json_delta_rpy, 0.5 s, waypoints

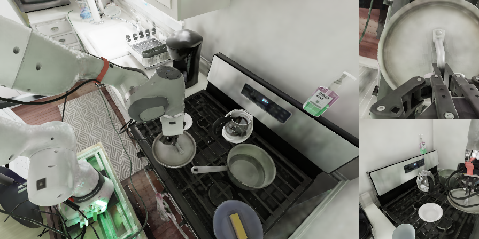R 366 -66 174, -1 -2 -100, 97 26 -1, 11. Camera 173 -386 793, 36 51 -78, 82 -57 0

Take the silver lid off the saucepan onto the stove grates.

{"arm": {"position": {"x": -0.5, "y": 2.8, "z": -80.0}, "rotation": {"roll": 1.1, "pitch": -0.1, "yaw": -1.9}, "grip": 0.00}}
